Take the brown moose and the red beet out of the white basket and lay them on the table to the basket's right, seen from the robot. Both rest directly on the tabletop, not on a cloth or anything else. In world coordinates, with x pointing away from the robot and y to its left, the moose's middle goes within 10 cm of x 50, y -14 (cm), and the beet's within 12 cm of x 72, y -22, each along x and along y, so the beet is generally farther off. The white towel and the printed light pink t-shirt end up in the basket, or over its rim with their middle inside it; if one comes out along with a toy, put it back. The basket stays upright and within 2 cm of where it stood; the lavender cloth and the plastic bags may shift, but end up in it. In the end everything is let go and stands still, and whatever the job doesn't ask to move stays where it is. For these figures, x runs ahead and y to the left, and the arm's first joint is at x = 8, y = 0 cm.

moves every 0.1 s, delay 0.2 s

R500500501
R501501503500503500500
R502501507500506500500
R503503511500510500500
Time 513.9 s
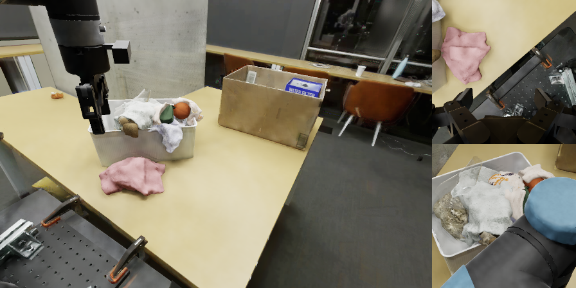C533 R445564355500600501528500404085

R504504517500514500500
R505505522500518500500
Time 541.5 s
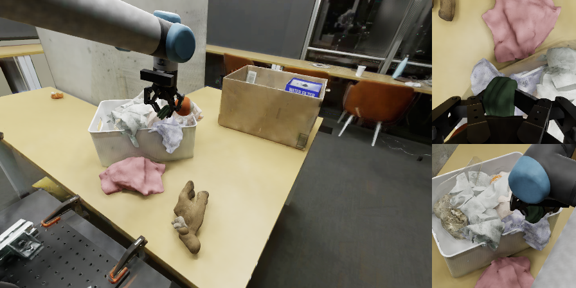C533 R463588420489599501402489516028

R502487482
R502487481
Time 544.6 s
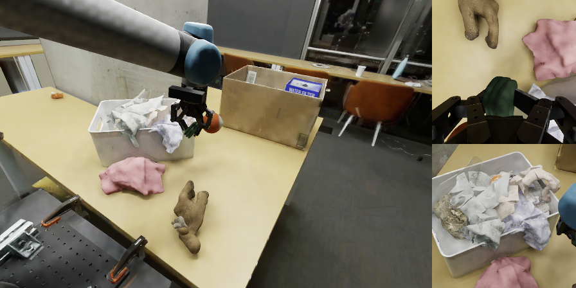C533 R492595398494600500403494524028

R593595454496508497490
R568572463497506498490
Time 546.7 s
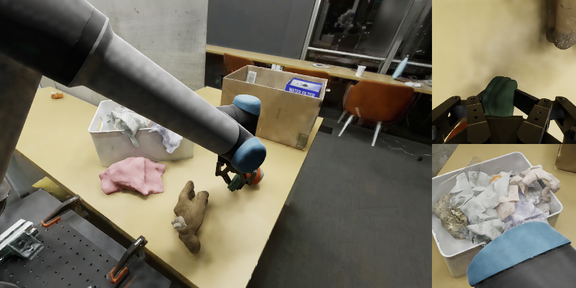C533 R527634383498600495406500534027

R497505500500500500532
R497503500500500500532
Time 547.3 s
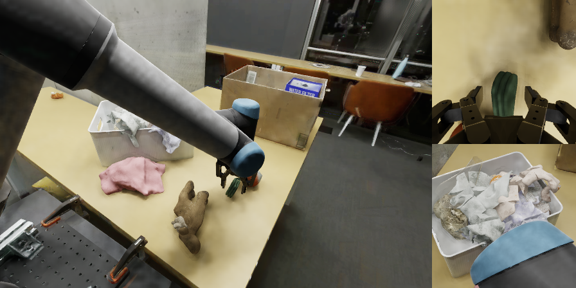C533 R527636382498600495406500534059

hold
hold
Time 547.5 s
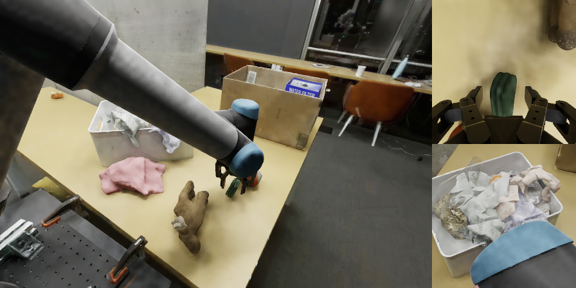C533 R527636382498600495406500534059

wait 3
R501493500500500500509
R501487500500500500509
R501481500500500500509
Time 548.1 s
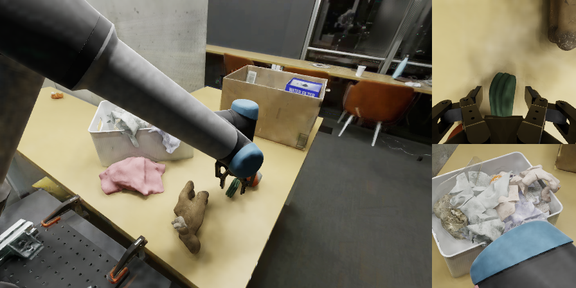C533 R527637382498600495406500534059

R501477500500500500509
R501475500
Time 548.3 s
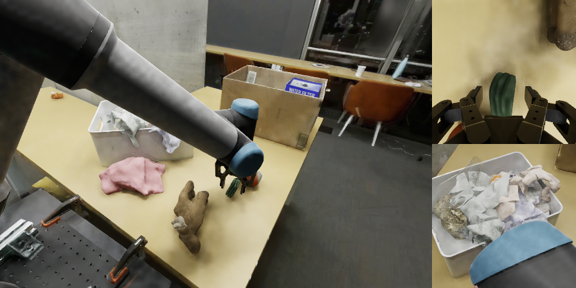C533 R526636382498600495406500534062

R501474500500500500509
R501473500500500500509
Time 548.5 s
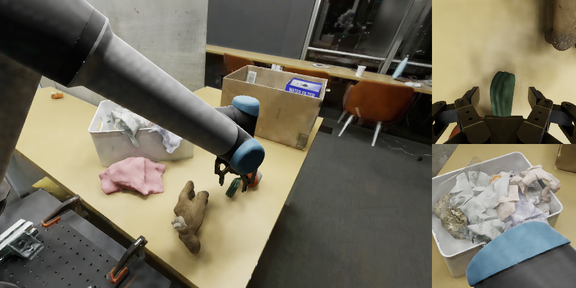C533 R526633382498600495406500534068

R501473500500500499509
R501472500500500499509
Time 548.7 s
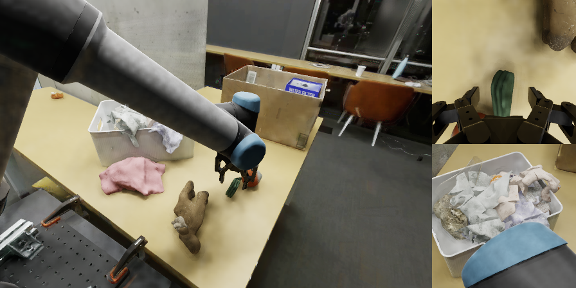C533 R526631382498600495406500534068

R501472500
R501476501
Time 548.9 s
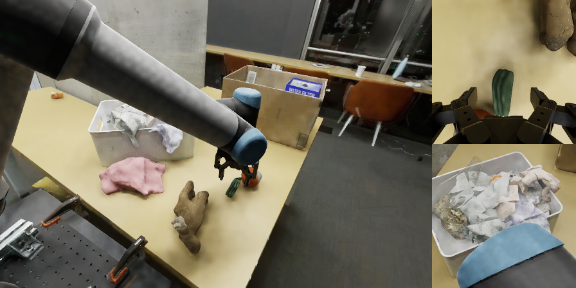C533 R526628382498600495406500534076

R501476501500500500508
R501476501500500500508
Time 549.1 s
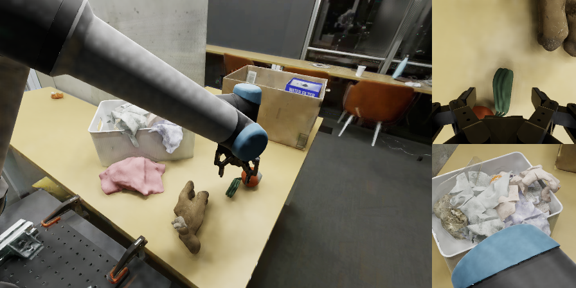C533 R526625382498600495406500534077

R501475500500500500508
R501474500500500500508
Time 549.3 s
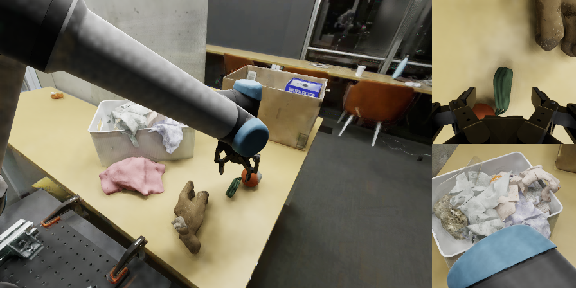C533 R526622382498600495406500534077

R501474500
R501480500
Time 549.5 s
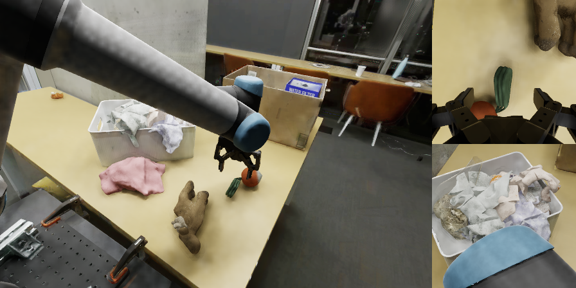C533 R526620382498600495406500534084

R501485500
R501491500
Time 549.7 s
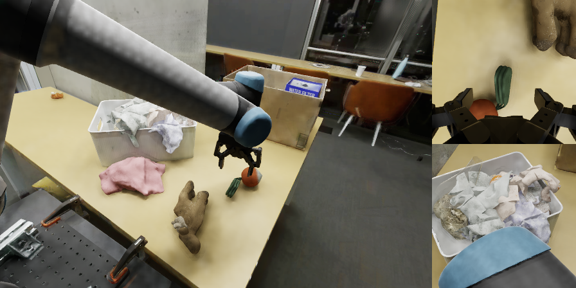C533 R526617382498600495406500534085

R501494500
R501496500
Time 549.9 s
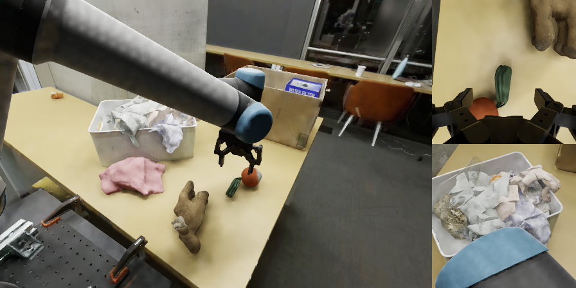C533 R526615382498600494406500534085

R501497500
R501497500
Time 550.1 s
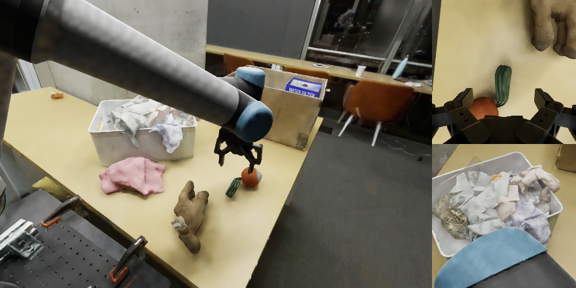C533 R526615382498600494406500534085

R501498500
hold
